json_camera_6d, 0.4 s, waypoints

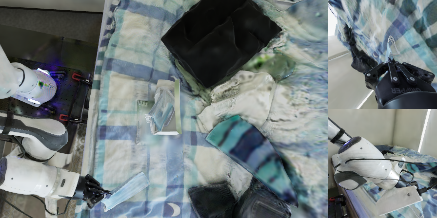R -202 303 768, 62 44 66, -44 -50 75, 5. Camera 969, 0 -15 -99
{"arm": {"position": [-0.202, 0.303, 0.768], "rotation": [-0.654, 0.747, 0.116, -0.440, -0.501, 0.745], "gripper": 0.005}}

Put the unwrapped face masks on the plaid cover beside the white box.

{"arm": {"position": [-0.198, 0.305, 0.795], "rotation": [-0.648, 0.752, 0.118, -0.442, -0.498, 0.746], "gripper": 0.000}}
